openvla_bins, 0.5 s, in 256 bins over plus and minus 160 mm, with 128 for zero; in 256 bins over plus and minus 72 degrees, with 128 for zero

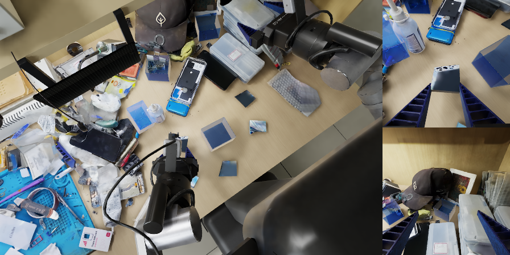R 173 -315 624, -64 -63 44, 75 -64 17, 103. L -39 66 688, 4 -53 85, 100 3 -2, 48. Camera 732, 0 -27 -96

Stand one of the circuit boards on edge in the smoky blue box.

128 128 128 128 128 128 255 168 94 104 80 129 114 88
